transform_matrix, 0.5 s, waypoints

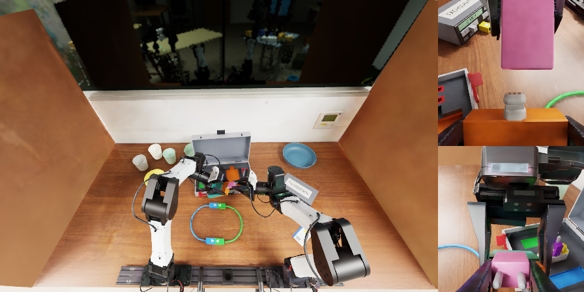R 313 -35 195, 25 94 -23, 97 -25 6, 24. L 332 10 139, -23 -88 -42, -96 27 -2, 64. Camera -75 20 878, 68 2 -74, 1 -100 -2
right matrix: -0.003 0.967 0.254 0.313 0.235 -0.247 0.940 -0.035 0.972 0.062 -0.226 0.195; gripper: 0.024
left matrix: -0.132 -0.964 -0.232 0.332 -0.398 0.266 -0.878 0.010 0.908 -0.024 -0.419 0.139; gripper: 0.064

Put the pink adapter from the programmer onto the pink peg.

right matrix: -0.016 0.962 0.272 0.316 0.236 -0.260 0.936 -0.038 0.972 0.079 -0.223 0.199; gripper: 0.000
left matrix: -0.134 -0.966 -0.222 0.334 -0.420 0.258 -0.870 0.017 0.897 -0.023 -0.441 0.136; gripper: 0.023
